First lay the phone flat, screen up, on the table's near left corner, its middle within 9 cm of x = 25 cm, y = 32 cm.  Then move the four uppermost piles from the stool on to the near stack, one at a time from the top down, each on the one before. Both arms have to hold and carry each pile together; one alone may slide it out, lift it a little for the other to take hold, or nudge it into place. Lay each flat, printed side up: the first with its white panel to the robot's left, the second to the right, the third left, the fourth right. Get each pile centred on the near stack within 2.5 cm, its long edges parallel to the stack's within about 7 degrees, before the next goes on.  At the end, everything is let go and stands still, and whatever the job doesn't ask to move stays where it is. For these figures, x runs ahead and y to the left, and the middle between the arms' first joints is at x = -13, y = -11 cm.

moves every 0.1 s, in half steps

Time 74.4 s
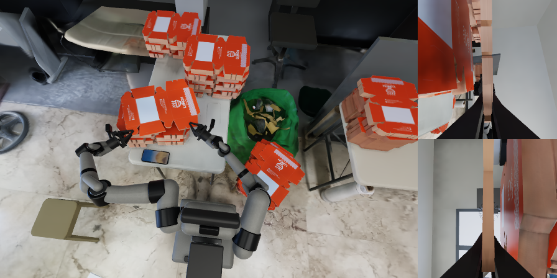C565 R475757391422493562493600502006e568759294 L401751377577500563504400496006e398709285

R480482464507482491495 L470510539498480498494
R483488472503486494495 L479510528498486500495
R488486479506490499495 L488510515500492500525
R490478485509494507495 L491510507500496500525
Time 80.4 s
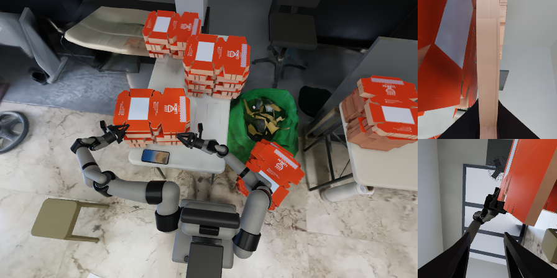C565 R461748367406483529487598513038e571755296 L395749383569515571507401513006e403706294

R509532505495502492500
R506524503497502494500
R504516502
R504512502
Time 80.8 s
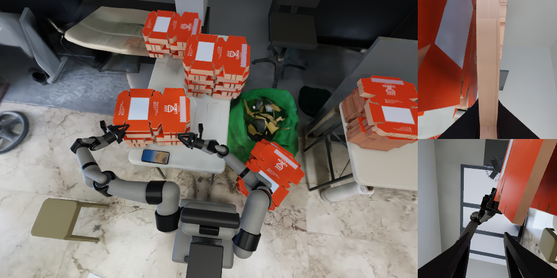C565 R462750368406485530489599512038e571756296 L395749383569515571507401513006e403706294

R502510502
R502506502
hold
hold
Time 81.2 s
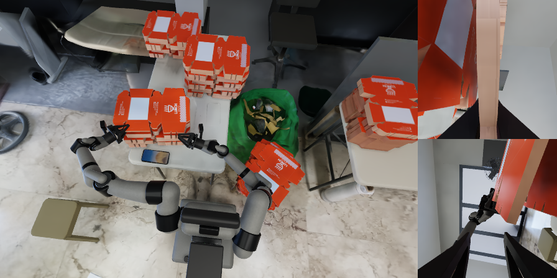C565 R462751368406486530489599512038e571756296 L395749383569515571507401513006e403706294

hold
L498502502502500504495
R498500500 L499502506505500508495
L499500508505500510495
L501500508505500510495
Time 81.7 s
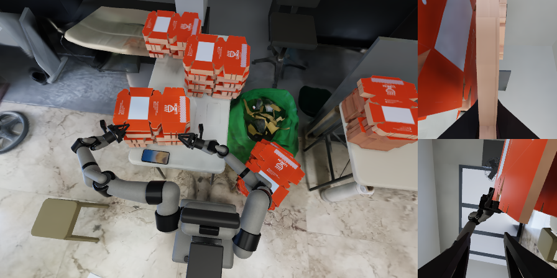C565 R462751368406486530490599512038e571756296 L395750384569515571511401510006e403705293

L502510504498502520519
L502520502489504529519
L504524502486506536529
L506528501488506536517
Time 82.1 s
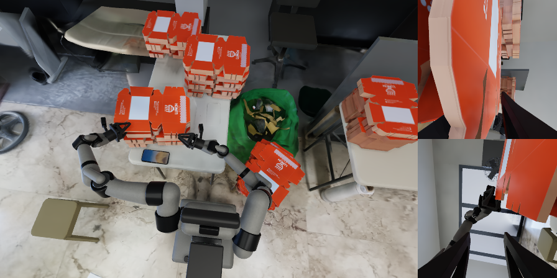C565 R462751368406486530490599512038e571756296 L396753385566532568530406515035e403701292

L504536498486506536516
L496540496486506536509
L477526492492504523505
L465512490497500508500
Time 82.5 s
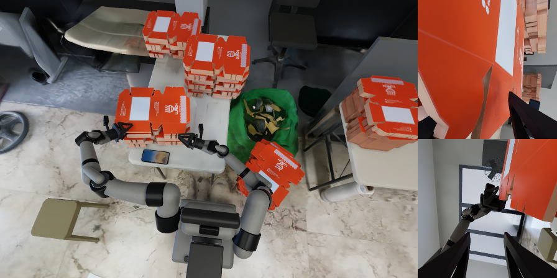C565 R462751368406486530490599512038e571756296 L395757385562546563547413518048e403699292

L462508488
L468514485
L477514488
L481514490
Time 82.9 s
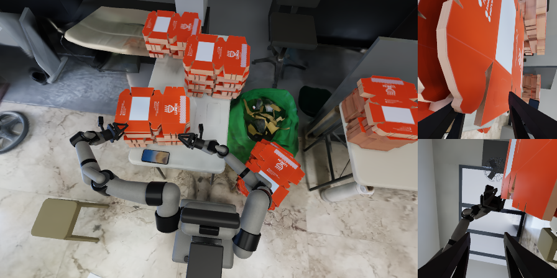C565 R462751368406487530490599512038e571756296 L389757383561547564547413518048e404701294

Re493508495 L483512490
Re493510495 L483512490
R500496500 L483510492
R498494500 L483512490
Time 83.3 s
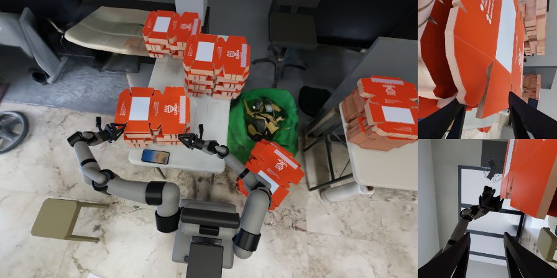C565 R462752368406487530490599511038e570757295 L387756383561546564547413518048e404702295

R500494502 L485512492
R500496500 L491512493
L495512494
L497512494
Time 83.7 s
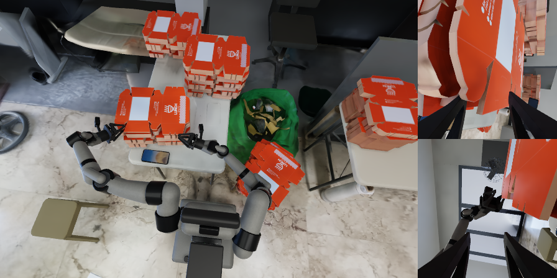C565 R462752368406487530490599512038e570757295 L386756382561547564547413518048e404703295

L497514494
L497512494
L497512494
L495510494
L496508496
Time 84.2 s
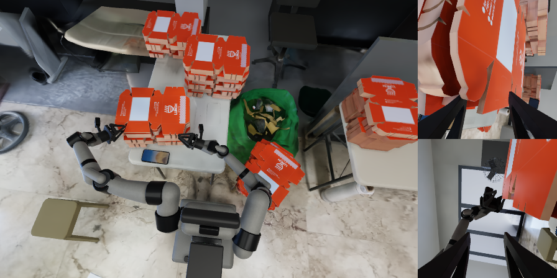C565 R462752368406487530490599511038e570757295 L386757382561547564546414519048e404703295

L498504496
hold
hold
hold
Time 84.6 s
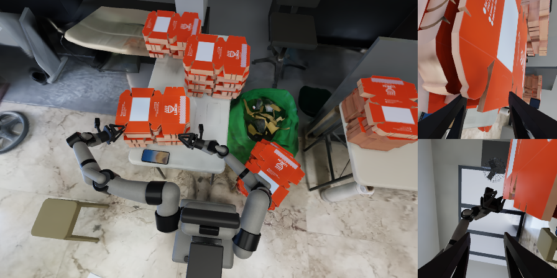C565 R462752368406487530490599511038e570757295 L385758381561548564547414520048e403703295

hold
R510510499500502498500 L501504492498502500500
R522522500500504496500 L502506482496502498500
R540542500495506494500 L502512466494502497500
R554558500493510493500 L503512455493504495500
